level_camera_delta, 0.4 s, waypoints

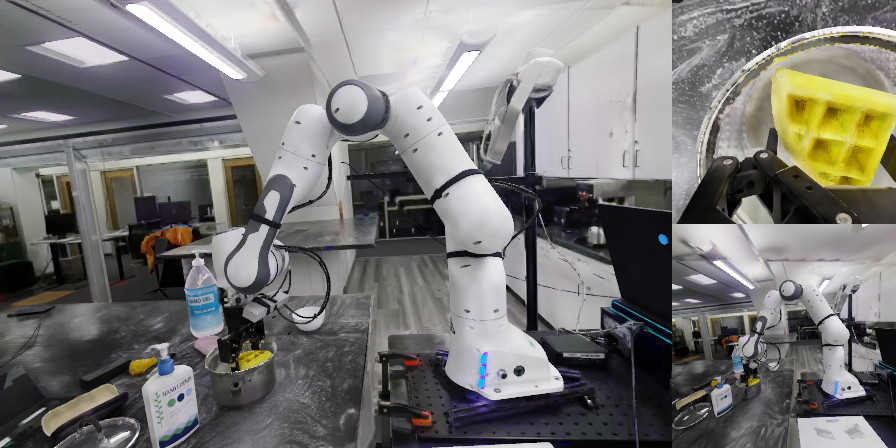R -263 447 821, 2 100 -1, -42 0 -91, 71. Camera 516, -1 13 99, 100 8 0

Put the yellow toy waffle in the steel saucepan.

R486542503500500502459
